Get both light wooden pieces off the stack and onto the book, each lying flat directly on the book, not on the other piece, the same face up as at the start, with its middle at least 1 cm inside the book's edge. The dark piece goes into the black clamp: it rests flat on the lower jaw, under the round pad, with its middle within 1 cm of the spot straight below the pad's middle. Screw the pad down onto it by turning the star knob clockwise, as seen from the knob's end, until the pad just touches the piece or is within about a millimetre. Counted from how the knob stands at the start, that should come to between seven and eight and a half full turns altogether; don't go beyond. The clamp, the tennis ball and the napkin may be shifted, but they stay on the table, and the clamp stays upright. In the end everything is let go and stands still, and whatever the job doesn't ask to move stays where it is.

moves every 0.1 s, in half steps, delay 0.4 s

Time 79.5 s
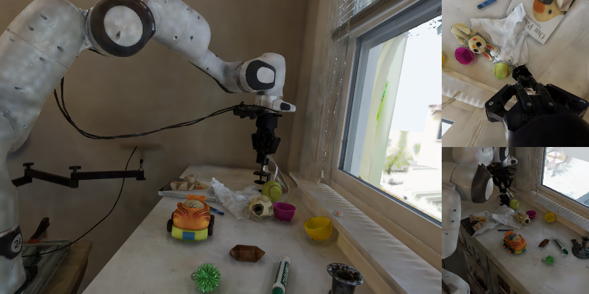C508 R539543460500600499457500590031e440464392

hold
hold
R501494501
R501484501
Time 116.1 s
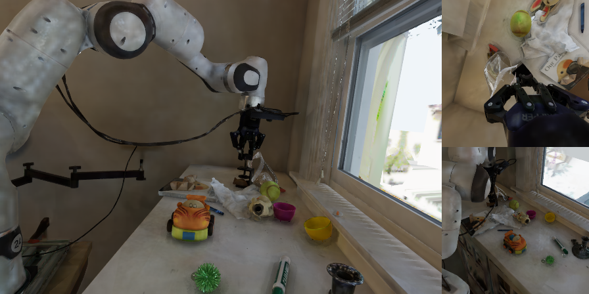C508 R526544475499600500410499456036e438463393

hold
hold
hold
hold
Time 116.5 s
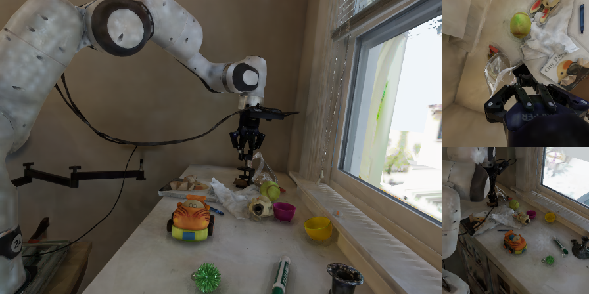C508 R526544474500600500410500456036e438462393

R501498501500500500514
R501498501500500500510
R500498503500500500508
hold
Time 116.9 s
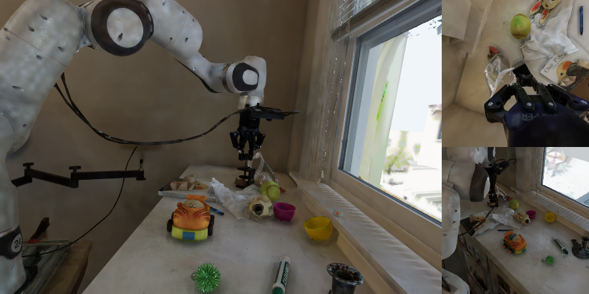C508 R526544474500600500410500456036e438462393

hold
hold
hold
hold
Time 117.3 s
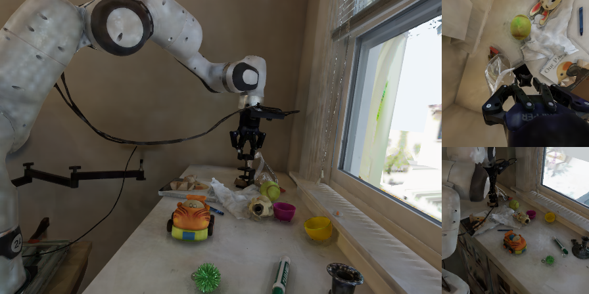C508 R526543473501600499410501456046e437462393

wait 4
R499500501501486501500
R497500503500474503500
R496500504500460503500
R494500506500454503500
R496502504500464503487
R497502500500476503488
R500502497500484503491
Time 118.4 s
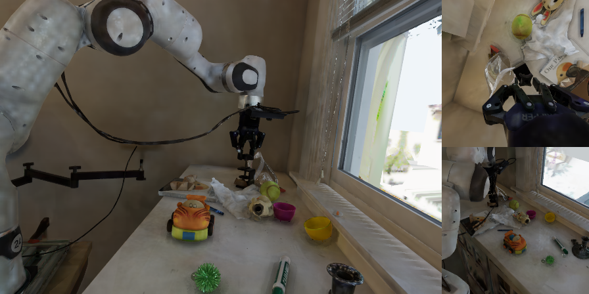C508 R526543474501600499412501452045e437462393

R502502496500488503500
R502502496500490503500
R502502496500492503500
R502504496
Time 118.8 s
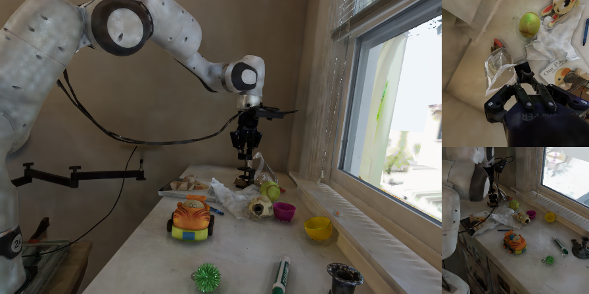C508 R525543475501600500420501440036e437462393

R502504496
R503504497
R501504499
R501504499
